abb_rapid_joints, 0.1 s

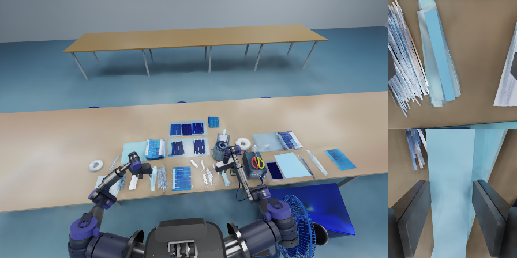R joints 133 -74 -93 -78 19 120 -1, 519 -319 43, -1 0 -100, 30 -95 0, 31. L joints 39 62 -48 -99 -58 116 118, 483 327 142, 0 0 -100, 3 100 0, 89. Camera -109 -42 1320, 67 -3 -74, -7 -100 -2
T_ROB_R: MoveAbsJ [132.5,-73.8,-93.5,-77.7,18.7,119.6,-1.0], vmax, fine, tool0;
T_ROB_R: g_MoveTo 31.2;
T_ROB_L: MoveAbsJ [38.7,61.6,-48.3,-98.7,-57.7,115.6,118.4], vmax, fine, tool0;
T_ROB_L: g_MoveTo 89.3;

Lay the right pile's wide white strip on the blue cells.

T_ROB_R: MoveAbsJ [135.9,-78.4,-94.8,-76.0,15.7,120.9,4.8], vmax, fine, tool0;
T_ROB_R: g_MoveTo 27.9;
T_ROB_L: MoveAbsJ [39.0,61.6,-48.3,-99.0,-57.7,115.2,118.8], vmax, fine, tool0;
T_ROB_L: g_MoveTo 89.6;
